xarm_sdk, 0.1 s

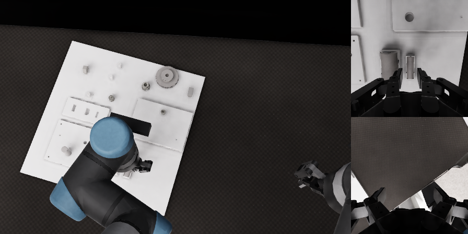R 328 -247 310, -1 -1 -100, -64 -77 1, 85. L 424 144 56, 0 1 -100, -24 -97 0, 27. Camera 239 20 1111, 28 1 -96, 4 -100 0
right.set_servo_cartesian([328.1, -247.4, 310.5, 179.2, 0.2, -39.5])
right.set_gripper_position(849)
left.set_servo_cartesian([423.5, 144.3, 55.9, -179.8, 0.3, -14.0])
left.set_gripper_position(274)

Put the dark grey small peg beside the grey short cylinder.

right.set_servo_cartesian([328.1, -247.4, 310.4, 179.2, 0.2, -39.5])
left.set_servo_cartesian([425.1, 143.2, 60.7, -179.8, 0.2, -14.0])
